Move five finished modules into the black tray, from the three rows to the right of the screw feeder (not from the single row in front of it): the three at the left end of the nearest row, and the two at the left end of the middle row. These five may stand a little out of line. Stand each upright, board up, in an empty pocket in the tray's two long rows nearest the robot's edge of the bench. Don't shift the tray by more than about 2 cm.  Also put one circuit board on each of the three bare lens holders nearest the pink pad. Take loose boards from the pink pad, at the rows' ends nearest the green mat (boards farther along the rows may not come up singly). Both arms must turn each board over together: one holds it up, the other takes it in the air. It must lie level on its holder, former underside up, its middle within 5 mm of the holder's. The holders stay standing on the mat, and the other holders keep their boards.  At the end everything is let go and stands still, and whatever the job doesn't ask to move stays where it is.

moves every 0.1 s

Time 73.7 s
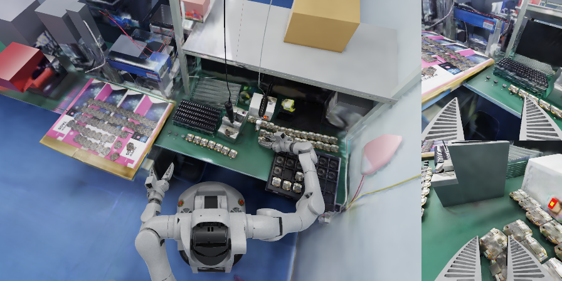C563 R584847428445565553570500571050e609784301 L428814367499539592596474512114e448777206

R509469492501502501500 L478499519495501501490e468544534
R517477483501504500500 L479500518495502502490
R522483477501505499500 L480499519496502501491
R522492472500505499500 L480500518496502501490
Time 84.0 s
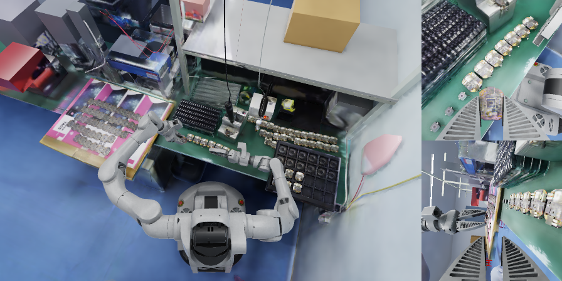C563 R494828400405511530513599505029e583803300 L455826414539591512531500405041e387735330

R458488523494500514495 L543494486501516499500
R468488518496501511500 L532496489501512500500
R483493510498501506500 L517497495500506500500e506491507
R494496505 L507497498e503491503
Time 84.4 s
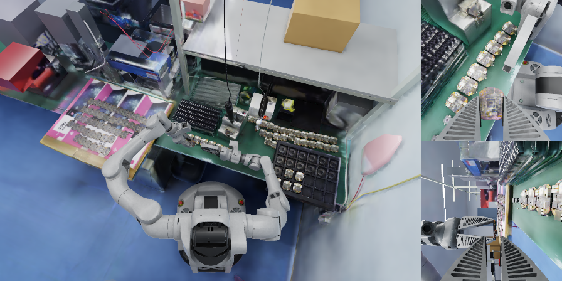C563 R483826405405501530501600499026e575804307 L465825409540591507518500402041e390734333

R499497503 L501493504
R499498502 L501497502
R499498502
R499498502 L502499500
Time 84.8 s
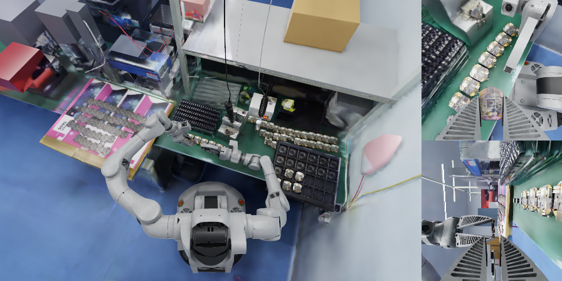C563 R483825405405501530500600499026e574804307 L465824410540591507518500402041e390733333

R500499502 L502499500
hold
hold
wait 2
R491500503
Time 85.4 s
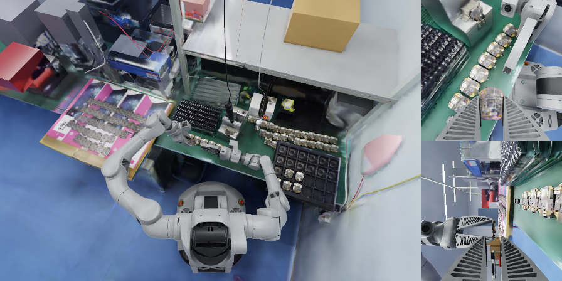C563 R483825406405500530500600499026e574804307 L466824410540591507518500402041e390733334

R483500507
R474501509
R470501511
R473500510500500499495 Le500489500
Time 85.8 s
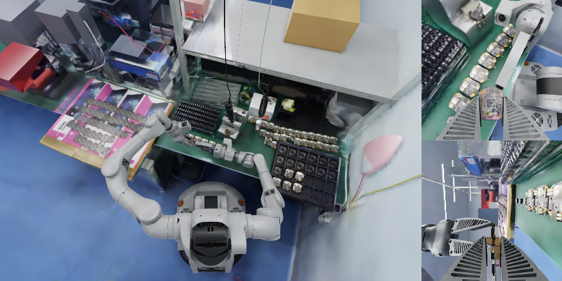C563 R473825409405500530500600499024e568804310 L466825410540591507517499402041e390733334

R477499509500500499495 Le500487500
R487500504 L497494505
R496501501
R500502500500500500495 L498504497
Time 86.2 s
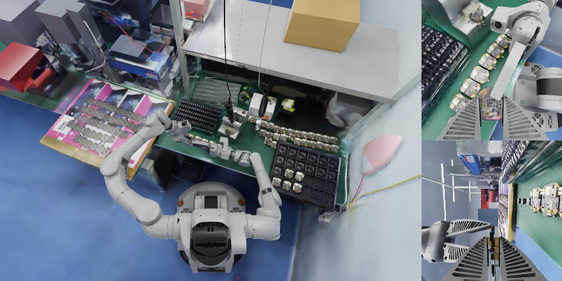C563 R468825410405500530500600499019e565804312 L466824411541591507518500402041e390730334

R500502500500500500495 L499503498
R500501500500500500491
R500501500500500499492e504498502
R500501500500500499495e504498502
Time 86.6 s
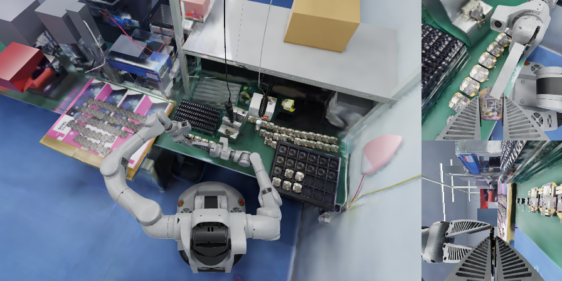C563 R468826410405501530501600499006e565804312 L466824410540591507518500402041e390730334

R501498501500500500495
R500498501500500501495 L500500500500500500524
R500499500500500501495 L500500499500500500524
R499500499500499500505 L500491499501498497518
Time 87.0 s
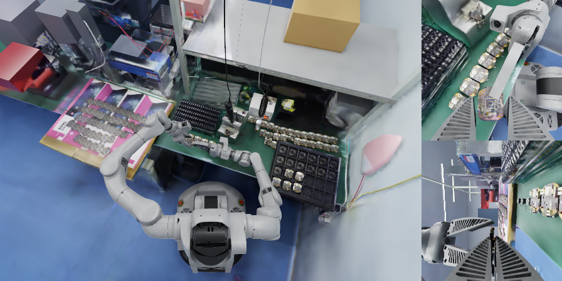C563 R468825410405501530500600499005e566804312 L466823410541591508518500402063e389730333

L500481501501497494506e489491488
R500499500510500497500 L497483501502495492507e485494483
R500500499519500494500 L497483505504494490506
R501502499534500489500 L496493501501496494500
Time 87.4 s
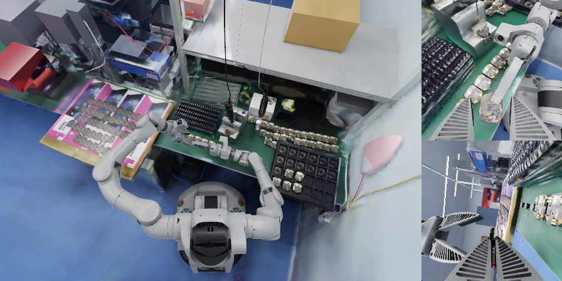C563 R468825411405500530507598520005e568804311 L466816411551585513524501403071e385728327

R501503499545500485500 L496502499
R502500499549500484500
R502499499550500484500
R501499499551500484500
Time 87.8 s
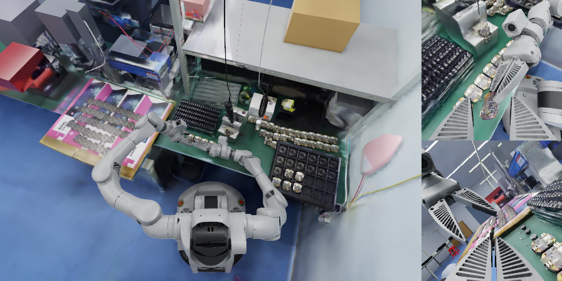C563 R468825411405500530525557578005e573805306 L466816411551585513525501403071e384729326

R500500498550500484500
R500501498549500485500e491504496
R501501497549499485500e486503501
R500500498549499485500
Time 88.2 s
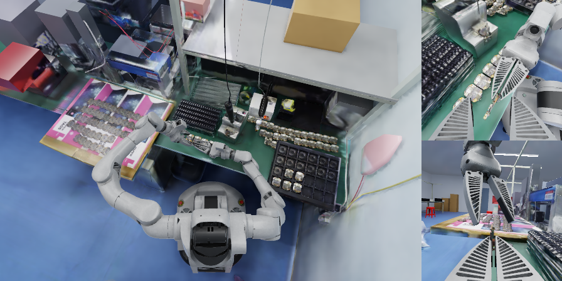C563 R468825410405500530530484594005e570806306 L466817411551585513525500403071e384729326

R500498500549500485500
R498497500547500485500
R498497499545499486500
R499496499539499488500
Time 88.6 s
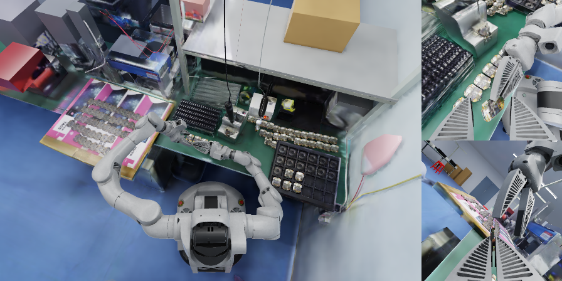C563 R468826409405500530520425563005e567804312 L466817411551585513525500403071e384729326

R501495501536499489500
R500497500536499489500
R501497501537500488500
R501496500534500489500
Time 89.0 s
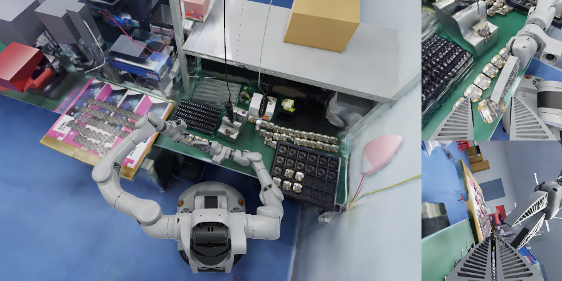C563 R467824409404499529507402519005e568802315 L466817411551585513525500403071e384729326

R502499502528500491500
R501503500514500495500
R501502501503500498500
R501503501
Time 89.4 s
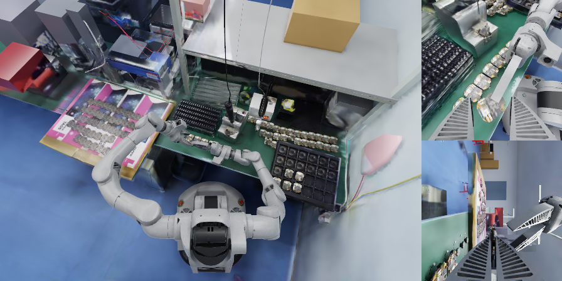C563 R468824409404499528501400500005e571802314 L466817411551585513525500403071e384729326

R501503501
R501502500
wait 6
L499509500501498500500
L499518501501496500500
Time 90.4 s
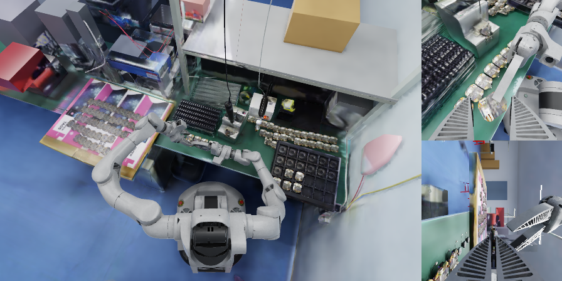C563 R468825409404500528501400501005e571802314 L466819411551585515526501404071e384729326

L499523498499497500500
L499521498
L500512499
L501505500
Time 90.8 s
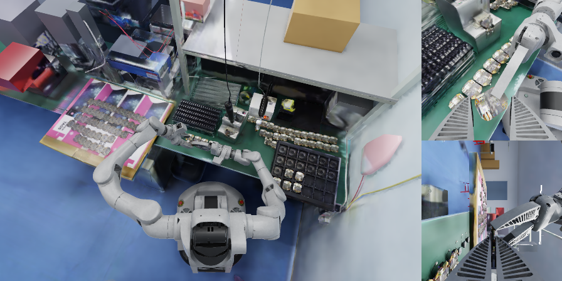C563 R468825409404500528501400501005e571802314 L465825411551585515528500404071e384732326

L500501501501500500495
L500500501501500500495
L500500500500500500490
L501500500500500500490
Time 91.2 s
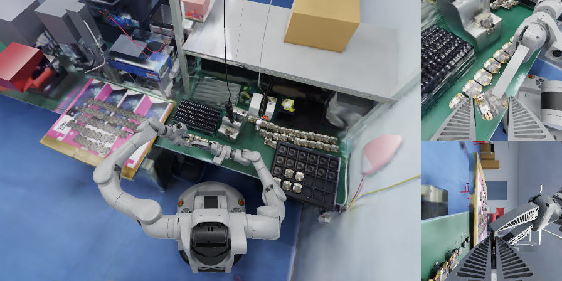C563 R468825409404500528501400501005e571802314 L465825411551585515528500404060e384732326

L501500500500500500490
L500500500500500500490
R499500500500500500520 L500500501500500500490
R499500500500500500520 L500500501500500500495
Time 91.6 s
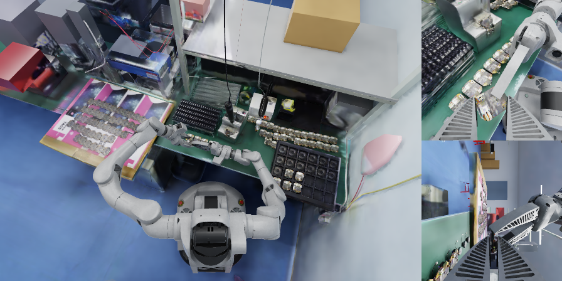C563 R468825409404500528501400501017e572802314 L466825411551585515528500404056e384732326

R508499498500500500513 L500500500500500500495
R516499495 L500500500500500500495
R527500491 L500500500500500500505
R534500490
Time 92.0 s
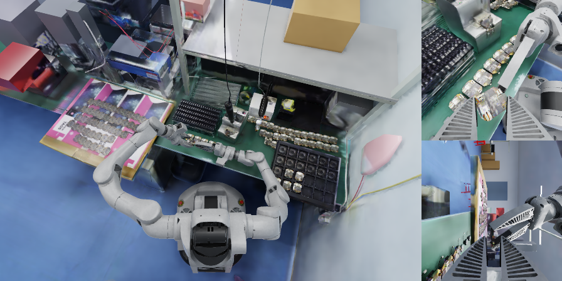C563 R475825407404500528500400501024e576801312 L466825411551585515528500404056e384732326

R530501491 L499501503499495501500
R524500493 L499502505498490502500
R513499496 L500504507496483504500
R505499499 L499507509494477506500
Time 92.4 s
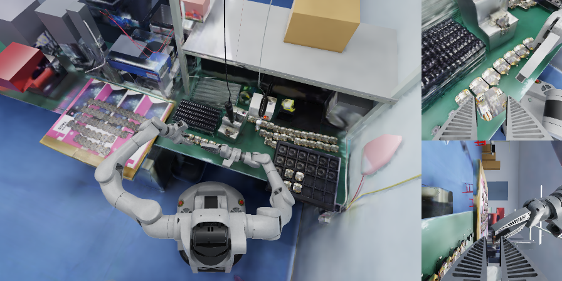C563 R483825405404500528500400501024e581801309 L465825415544587522547499412056e386733328

R501498500 L499509507494477506500
R501498500 L499511505494479506500
L499513502493483505500
L501514499494486504500
